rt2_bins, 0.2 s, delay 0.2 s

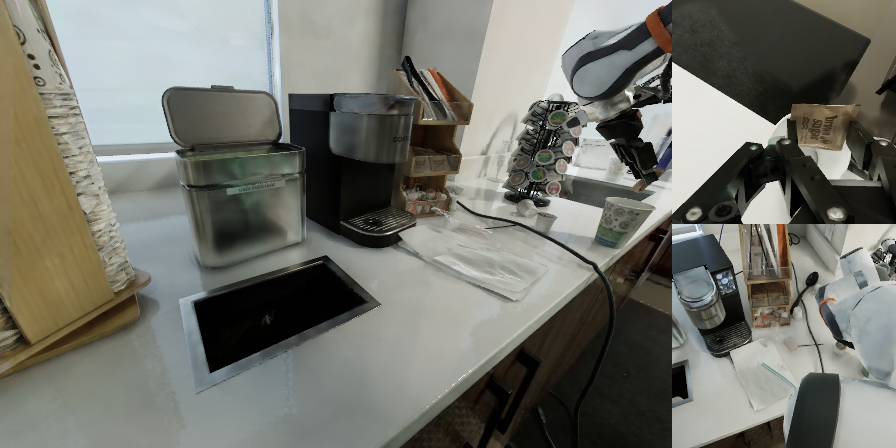R 366 -452 181, -54 -30 -79, -50 87 1, 44. Camera 265 495 316, 74 -52 -42, -56 -83 4

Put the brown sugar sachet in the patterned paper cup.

0 128 128 116 128 128 128 159
